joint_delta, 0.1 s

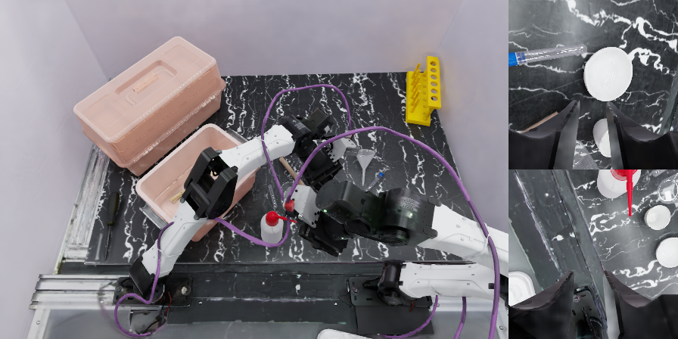R joints 69 56 63 -62 0 0, 76 -100 211, 20 53 -82, 94 -34 1, 29. L joints -50 141 126 -54 36 15, 270 -155 65, -26 -60 -75, -89 -16 43, 29. Camera -176 11 941, 50 3 -86, 1 -100 -3

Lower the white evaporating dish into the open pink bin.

R500500500500500500501 L491509503524491481499
